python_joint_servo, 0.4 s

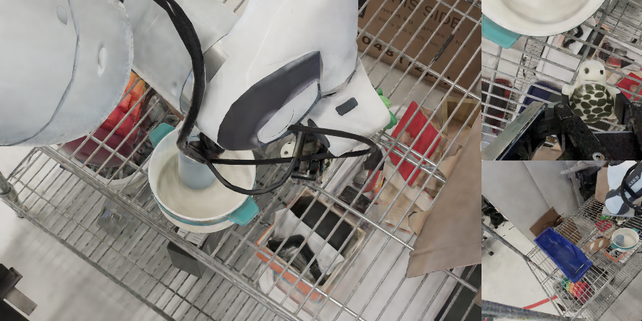R joints 10 49 -15 -96 9 146 56, 686 -71 56, 5 -11 -99, 90 43 0, 48. Camera 323 -244 912, 32 26 -91, 62 -78 0
arm.servo_j([0.167, 0.859, -0.269, -1.676, 0.161, 2.555, 0.978])
arm.gripper.move(0.048)

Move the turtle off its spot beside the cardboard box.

arm.servo_j([0.179, 0.972, -0.280, -1.540, 0.192, 2.500, 1.103])
arm.gripper.move(0.008)
